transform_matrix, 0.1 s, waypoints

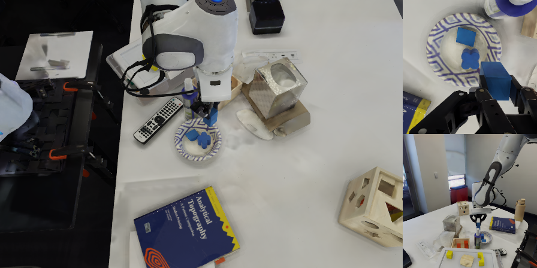R 542 -13 159, -1 -1 -100, 73 69 -2, 30. Camera 493 -391 783, 3 44 -90, 100 -8 -1
matrix: -0.686 0.728 -0.010 0.542 0.728 0.686 -0.012 -0.013 -0.001 -0.016 -1.000 0.159; gripper: 0.030

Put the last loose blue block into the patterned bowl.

matrix: -0.646 0.763 -0.007 0.512 0.763 0.646 0.002 -0.036 0.006 -0.004 -1.000 0.154; gripper: 0.001
